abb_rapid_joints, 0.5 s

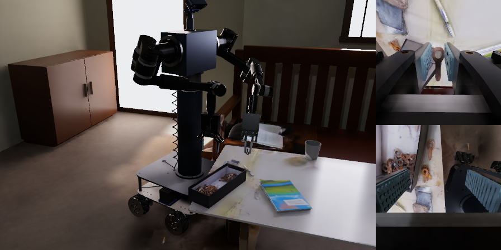R joints -25 44 -106 68 78 139, 349 -232 158, 0 0 -100, -98 -21 0, 77. L joints 27 84 -60 104 -49 17, 483 -54 128, 15 -43 -89, 94 34 0, 18. Torso joints 82. Base. Camera 1214 -1609 894, -56 76 -34, 81 59 0
T_ROB_R: MoveAbsJ [-24.9,43.6,-105.7,68.1,77.8,139.3], vmax, fine, tool0;
T_ROB_R: g_MoveTo 76.8;
T_ROB_L: MoveAbsJ [26.6,84.1,-60.2,104.2,-48.8,16.9], vmax, fine, tool0;
T_ROB_L: g_MoveTo 18.5;
Set_torso [81.6];
Set_base [0.0,0.0,0.0];

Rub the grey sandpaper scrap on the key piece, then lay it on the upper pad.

T_ROB_R: g_MoveTo 78.5;
T_ROB_L: g_MoveTo 16.0;
Set_base [3.1,-23.9,-2.6];
